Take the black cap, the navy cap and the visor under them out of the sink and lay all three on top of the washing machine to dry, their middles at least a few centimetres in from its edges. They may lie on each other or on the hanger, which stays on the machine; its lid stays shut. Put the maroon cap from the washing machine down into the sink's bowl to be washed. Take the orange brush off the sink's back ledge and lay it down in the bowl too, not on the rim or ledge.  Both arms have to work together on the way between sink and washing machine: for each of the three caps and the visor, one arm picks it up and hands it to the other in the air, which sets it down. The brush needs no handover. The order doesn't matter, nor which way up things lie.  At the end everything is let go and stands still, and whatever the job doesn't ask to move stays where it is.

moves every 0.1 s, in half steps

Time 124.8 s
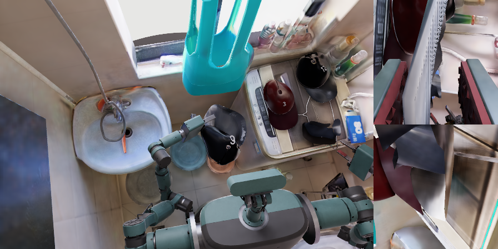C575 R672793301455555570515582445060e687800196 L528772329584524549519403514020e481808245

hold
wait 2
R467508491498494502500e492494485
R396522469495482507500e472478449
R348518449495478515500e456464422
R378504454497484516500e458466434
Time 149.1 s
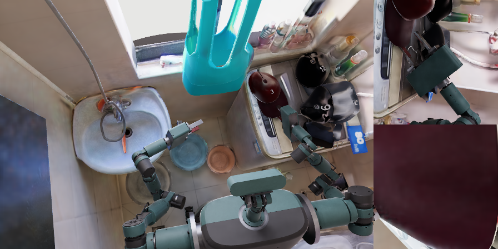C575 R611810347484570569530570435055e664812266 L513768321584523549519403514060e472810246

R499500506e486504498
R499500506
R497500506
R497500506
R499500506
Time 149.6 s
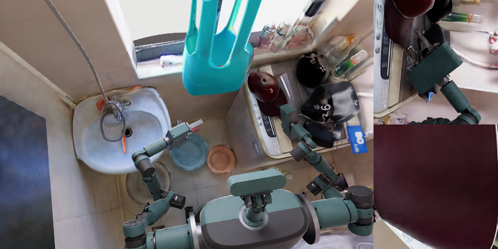C575 R611810348483571569530570435055e663813266 L513768321584523549519403514060e472810246

R499500506
hold
hold
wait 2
R495500503
R491500507
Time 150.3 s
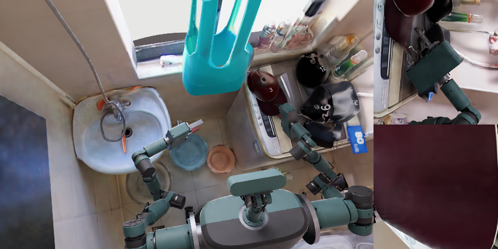C575 R611810349483570569530570435055e662812267 L513768321584523549519403514060e472810246

R493500507502498500500
R495500507
R495500505
R493500505502500500500
R495500505e491504491
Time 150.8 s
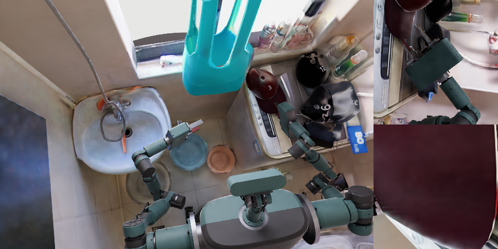C575 R609810351482569570530571437055e662812268 L513768321584523549519403514060e472810246

R495500503502498500500
R495500503
R495502505
R495502505502500500500
R497500504
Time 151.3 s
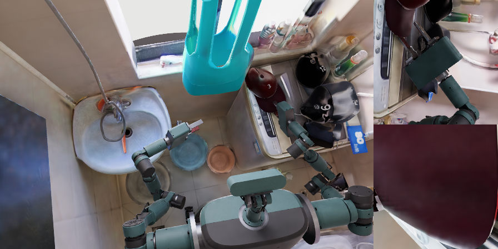C575 R607810352481568571530572438055e660813267 L513768321584523549519403514060e472810246

R497500504
R495500505502498502500
R495500505
R495500503e487504494
R495500503e485504493
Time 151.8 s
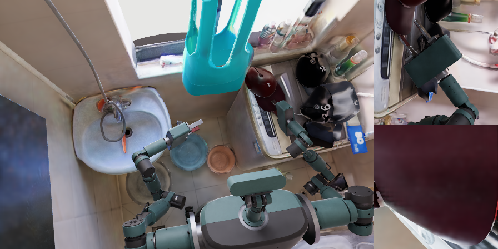C575 R606810353480567571530573439055e659813266 L513768321584523549519403514060e472810246

hold
hold
hold
hold
R501500504504498499500
R501500506506498499500
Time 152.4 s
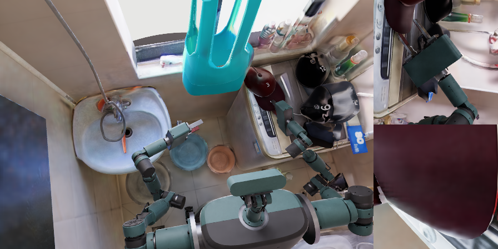C575 R606810354479566572531574441055e659813266 L513768321584523549519403514060e472810246

hold
R501500504504500501500
R501502506506498499500
R501502504
hold
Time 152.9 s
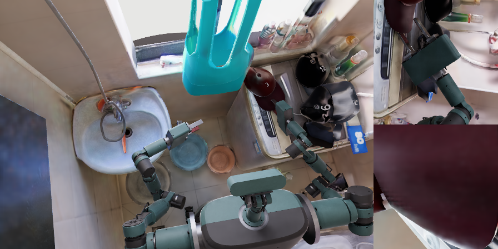C575 R606810355479564574532576444055e661814264 L513768321584523549519403514060e472810246

hold
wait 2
R499498504502500502500
R496496510503498507500
R496498510501498506500
R499500506
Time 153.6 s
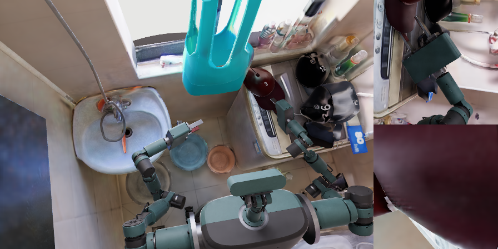C575 R605810357476562575530578445055e662814263 L513768321584523549519403514060e472810246

R499500506501498504460
R499498508503498505460
R499498506501500504460
R497498506501500506470
R497498504501500504470
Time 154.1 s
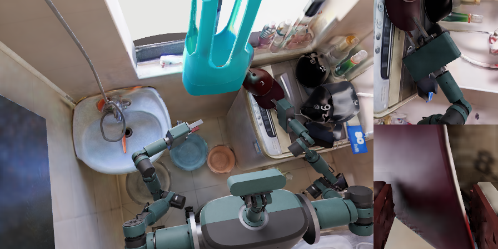C575 R606809358474560575529579447031e663814262 L513768321584523549519403514060e472810246

R499496504503502507470
R499494504505504509490
R498494502505504509490
R498492502505504509490
R500492502507504507490
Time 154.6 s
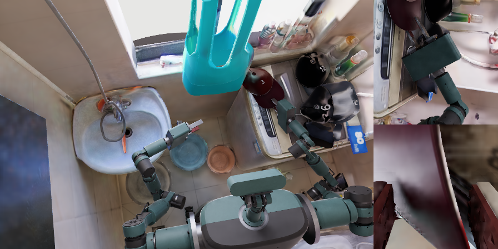C575 R605808358472555579524584451029e663815259 L513768321584523549519403514060e472810246

R500494500507504507490
R500494500505504509472
R500492500505504509473
R500498500501502504474
R502502500500500502475
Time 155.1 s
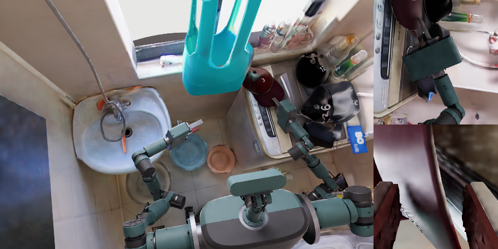C575 R605805359471549582519587455025e664816255 L513768321584523549519403514060e472810246

R500500500500500502476
R500502500500502502476
hold
hold
R502488498508502503490
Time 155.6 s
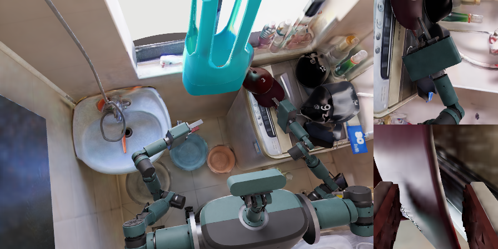C575 R605805359470547583518588456022e664816254 L513768321584523549519403514060e472810246

R505476495515504507490
R505474493519506507482
R503482494514504504483
R503484492512502504485
R505474493517504505485
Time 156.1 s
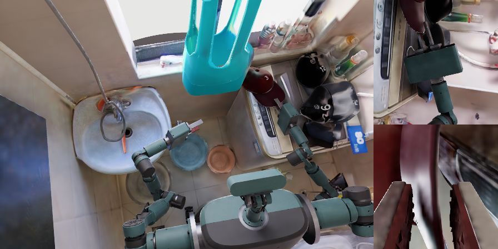C575 R606800357472534590511594468014e664817245 L513768321584523549519403514060e472810246

R506476491517504505486
R505482493514504504487
R505482493514502504488
R508478489515502505489
R508476487515504505489
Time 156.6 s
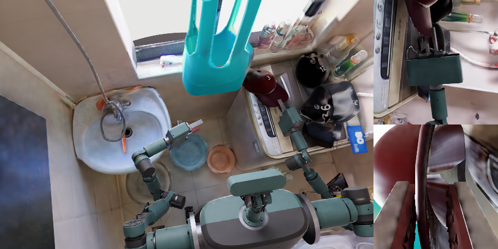C575 R607794355473519594506598482011e662818234 L513768321584523549519403514060e472810246

R508476487515504505490
R505486493508502501490
R505488493508500501490
R506478487514500504490
R508478485515502505490
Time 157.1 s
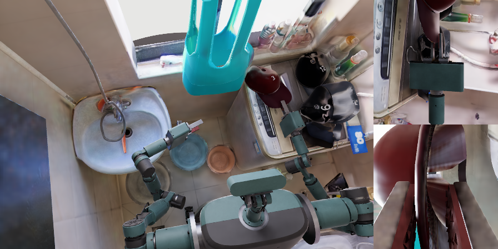C575 R609789352474509596502600492011e660818227 L513768321584523549519403514060e472810246

R508478485516504503490
R506484489510502502490
R503492496
hold
hold
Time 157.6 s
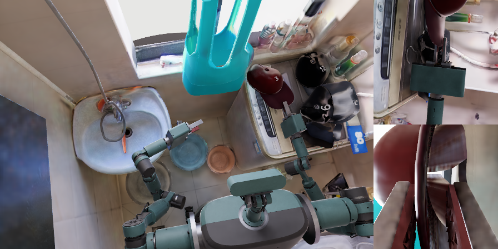C575 R610786350475501597500600499011e658817220 L513768321584523549519403514060e472810246

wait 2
R507498493500500502490e505498493
R528494478493500507490e529492484
R545490459486498512490e560486477
R546484439481492515490e584476471
R535484423475486516490e592466468
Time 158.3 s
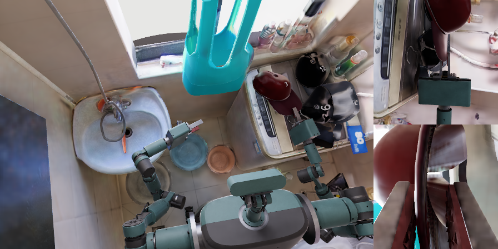C575 R618783342473508596492599490011e668814216 L513768321584523549519403514060e472810246

R518484412471482516490e592460472
R504486412472480512490e583458477
R496490424478482509490e566462482
R494494452487488504490e540474488
R497498481494494501490e514492500
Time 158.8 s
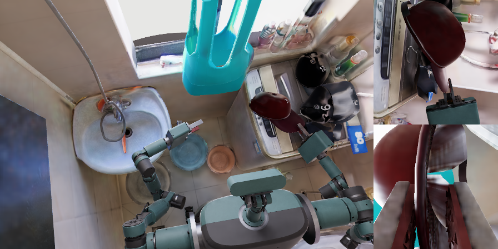C575 R620780321457525587486593466011e688804210 L513768321584523549519403514060e472810246

hold
hold
hold
hold
R496506501497502506490e492506501
R479522505484502522490e471516503
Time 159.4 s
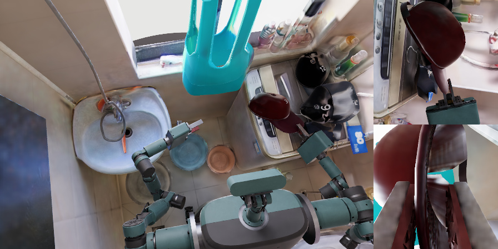C575 R619781321456526586481591463011e685805210 L513768321584523549519403514060e472810246

R454538509471502542490e446530509
R428548509458504560490e421538512
R402548506447502575490e400540514
R378536505442500584490e388538518
R358518499437496587490e379530523
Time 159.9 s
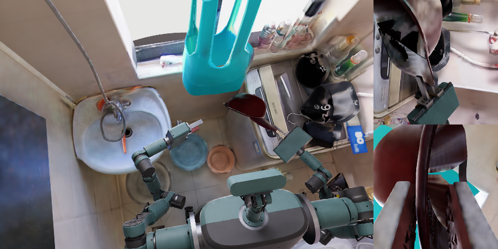C575 R593792322438529573436535431011e662814215 L513768321584523549519403514060e472810246

R347496492435490587490e376520527
R347472483436486583490e380508527
R358454477441484574490e391500525
R379446474452484559490e410494520
R408450479465486543490e433492515
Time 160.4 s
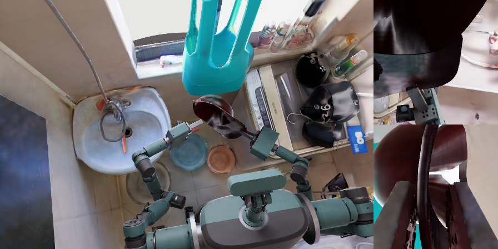C575 R559785318416515552447456428011e635816221 L513768321584523549519403514060e472810246

R448468485480490525490e460494510
R483488495492496509490e485498504
R496498499
hold
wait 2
L498502498500500502500e500500500
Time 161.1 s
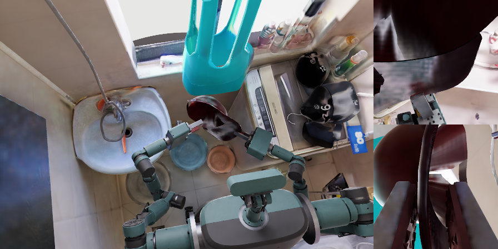C575 R552781316413510547456444430011e630816222 L513768321584523549519403514060e472810246

L497508495500496510500e504498501
L493512493501492518500e510498502
L485512490503488521500e514498502
L480510487503486521500e516498501
L476510486501484518500e516496503
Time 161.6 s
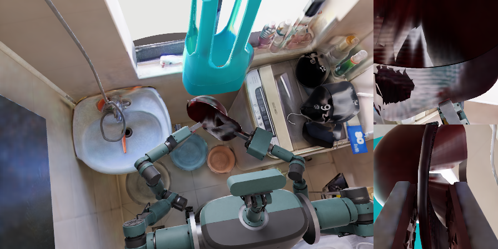C575 R552781316413510547456444430011e630816222 L510771318574536557534407515060e475809247

L474506488499484516500e514496502
L475502490498486510500e512496504
L485500493499492506500e508498501
L494500497e504500501
hold
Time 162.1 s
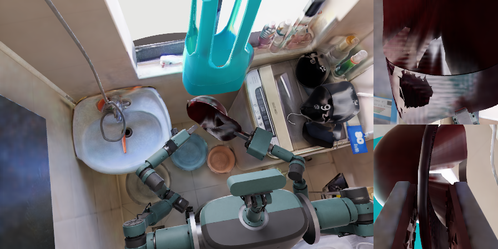C575 R552781316413510547456444430011e630816222 L506771316566542562539410519060e478808247

hold
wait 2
L500504502502498500500e501504492
L501512508504496503500e503510480
L504522513505492505500e505516468
L505530517507490507500e507520455
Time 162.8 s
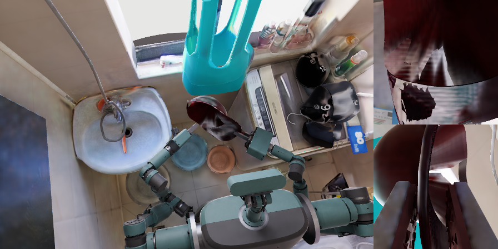C575 R552781316413510547456444430011e630816222 L507773318563540566539410517060e478810244

L505536517510488512500e511522445
L506536513514488514500e512522437
L507534507514488516500e513520435
L508528503514488516500e513516435
L508520499516490517500e512512437
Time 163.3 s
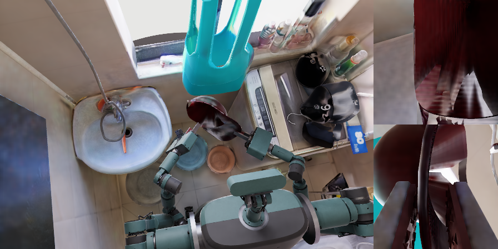C575 R552781316413510547456444430011e630816222 L508781322548538579551415510060e482816227

L507512495516492515500e511510445
L507506493510496512500e509506459
L505504495505498507500e506502477
Le502502488
hold
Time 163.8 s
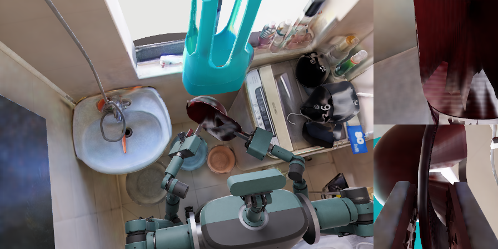C575 R552781316413510547456444430011e630816222 L510782321543536583557418506060e484817219

hold
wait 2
L512508524e499498506
L536528569e500496522
L537532575e500494524
L517514535e500498512
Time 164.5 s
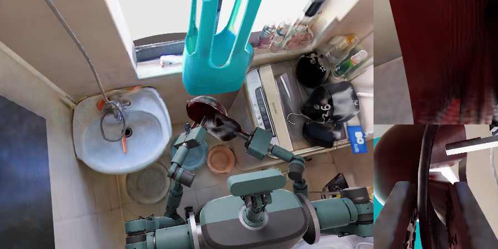C575 R552781316413510547456444430011e630816222 L516788331543537583558419506060e483816222

L501502506
hold
hold
hold
L502500500500500500460
L500500500500500500460
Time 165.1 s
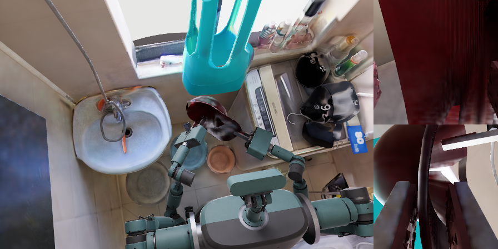C575 R552781316413510547456444430011e630816222 L516788332543536583558419506036e483816222

L500500500500500500460
L500500500500500500473
L500500500500500500487
L500500500500500500487
L500500500500500500487
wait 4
R500500500500500500540
R500498500500500500540
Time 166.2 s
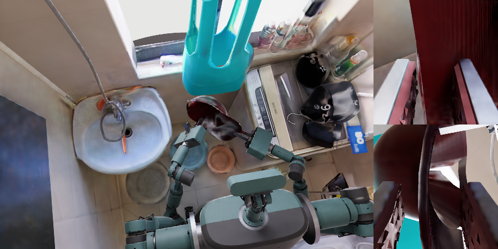C575 R552780316413509548456444430023e630816222 L515788332542537583558419506013e483816222

R500500500500500500537
R500500500500500500519
hold
hold
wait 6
R522500491e516502490
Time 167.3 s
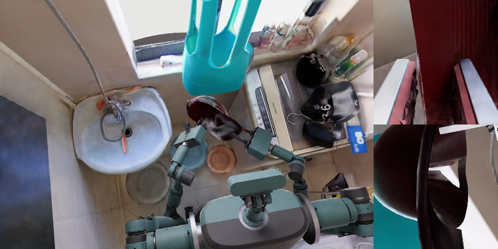C575 R553780316413509548456444430060e631816221 L515788332542537583558419506013e483816222

R564498470e546502467
R589494452e565500452
R570492457e555498458
R528496480e523498481
R505500497
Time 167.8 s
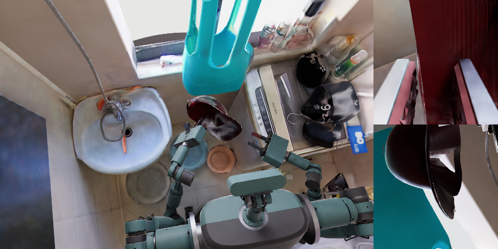C575 R567778308413509548456444430060e641816214 L515788332542537583558419506013e483816222

hold
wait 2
L488510498496498499490e496502499
L454542495484492499490e480506499
L411578490470482499490e460510500
L368600479460474500490e443514501
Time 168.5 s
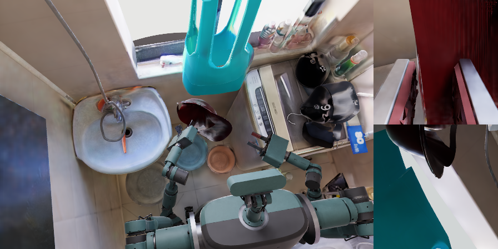C575 R567778308413509548456444430060e641816214 L505797331537547580556420521013e479817222

L336604461454466499490e429512503
L313594443450458498490e418510505
L304574424452454498490e416506507
L306550412458450497490e415502502
L321526406464450498490e416496503
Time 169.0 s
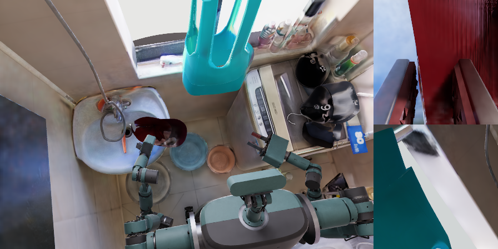C575 R567778308413509548456444430060e641816214 L451821310507581558530442576013e456819222

L345506406470452499490e424492504
L378496415478458498490e439492500
L411490435486468500490e456492499
L450492461492482501490e474494500
L484496487e490498498
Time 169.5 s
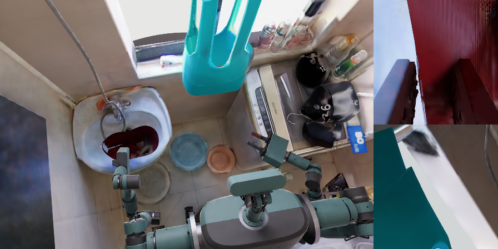C575 R567778308413509548456444430060e641816214 L426820293493589545504455589013e443818223

hold
hold
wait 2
L495506503498502502490e498500500
L490520513493508503490e493498503
L480536523488516502490e486494510
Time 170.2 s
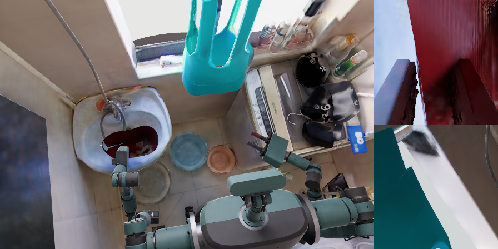C575 R567778308413509548456444430060e641816214 L424823295494591542509459591013e442817224

L471550532484520499490e481492515
L464560533485522495490e479490517
L463564530487522490490e479488517
L465560527490518484490e479488519
L470550522495514483490e481488517
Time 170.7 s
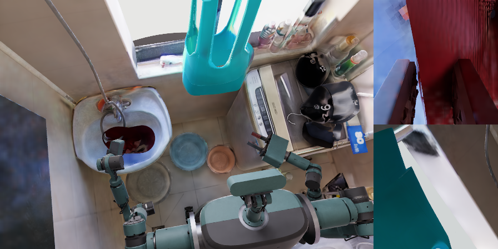C575 R567778308413509548456444430060e641816214 L415839303509595531525468592013e437815228

L477536515498510486490e486492514
L487518508499504492490e492494509
L495506503e497498504
hold
hold
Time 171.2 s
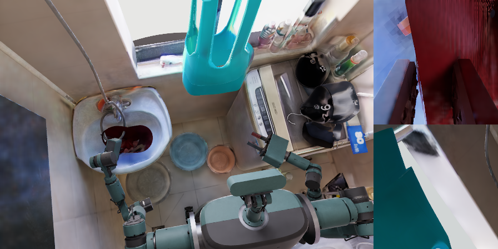C575 R567778308413509548456444430060e641816214 L413843304515594529525468591013e435813230

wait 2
L499508506
L498514512
L498514512
L498514512
L498512510
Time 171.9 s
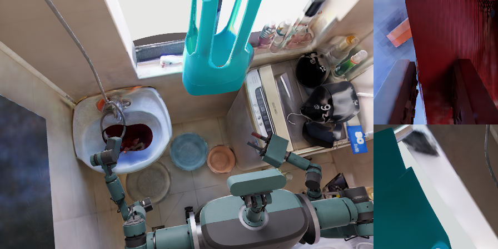C575 R567778308413509548456444430060e641816214 L412846307515594530525467591013e435813230

L499510508
L499508508
L499508506
L499508506
L499506506
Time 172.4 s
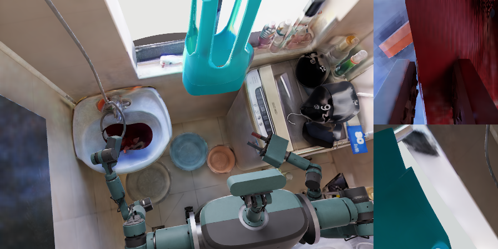C575 R567778308413509548456444430060e641816214 L412848309515594530525467591013e435813230

L499506506
L499506506
L499506504
L499504504
L499504504
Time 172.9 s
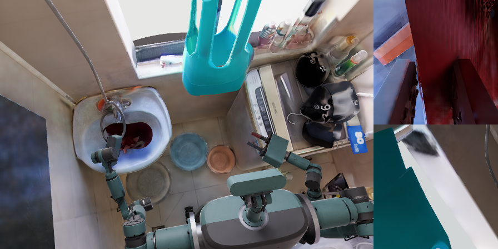C575 R567778308413509548456444430060e641816214 L412850310515594530525467591013e435813231

L499504504
L497504504
L499504504
L499504504
L499504504
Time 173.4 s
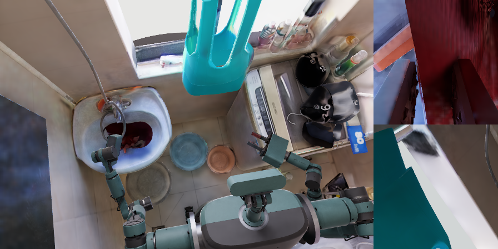C575 R567778308413509548456444430060e641816214 L411851311515594530525467591013e435813231

L499504504
L500504502
L500504502
L500504502
L500504502500500500532
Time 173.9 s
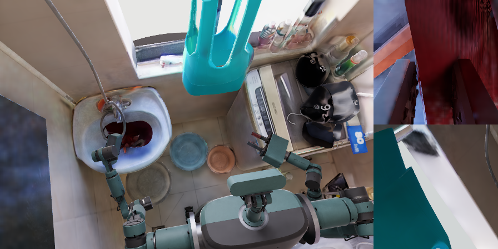C575 R567778308413509548456444430060e641816214 L411852312515594531526466591018e435813232

L500502500500500500532
L500500500500500500521
hold
hold
hold
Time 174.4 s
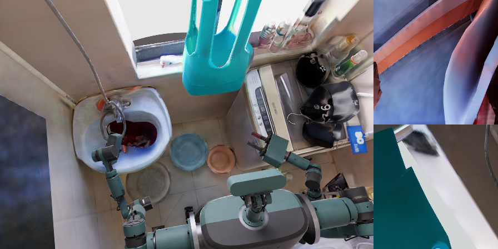C575 R567778308413509548456444430060e641816214 L411852312515594531526467591044e434812232

hold
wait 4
L495472493e493496507
L485410477e477486519
L480370462e465478529
L483398465e472480524
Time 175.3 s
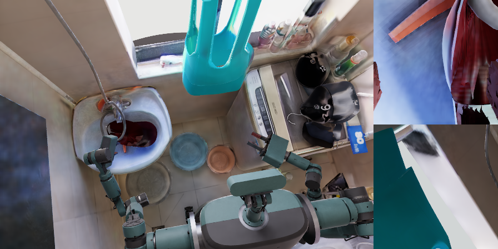C575 R567778308413509548456444430060e641816214 L409836307515594530526467591044e431810235

L492458485e488490512
L498492498
hold
hold
hold
